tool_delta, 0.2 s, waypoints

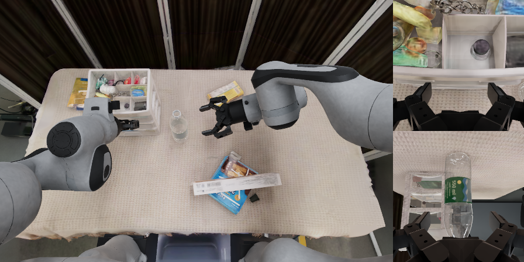R 20 690 310, -90 42 -8, 9 0 -100, 85. L -265 683 300, 1 87 49, 100 -2 2, 80. Camera 841, 0 93 37, 100 0 0

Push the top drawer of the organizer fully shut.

R500500500500500500501 L507499501500501500501
